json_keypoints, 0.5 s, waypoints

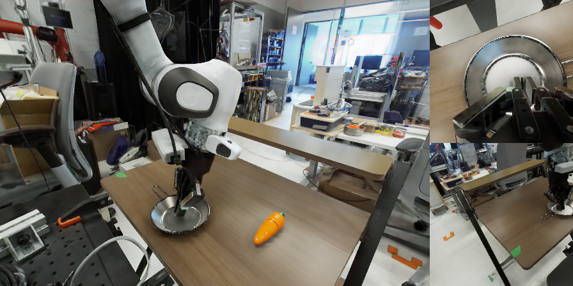R 480 36 18, -33 9 -94, 27 96 0, 15. Camera 276 -330 356, 60 70 -37, 76 -65 1
{"arm": {"points": [519.7, 24.5, 131.0, 475.1, 19.1, 18.4, 484.4, 52.4, 18.4]}}

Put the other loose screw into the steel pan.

{"arm": {"points": [488.3, 28.1, 195.3, 444.7, 14.0, 82.7, 449.7, 52.2, 82.6]}}
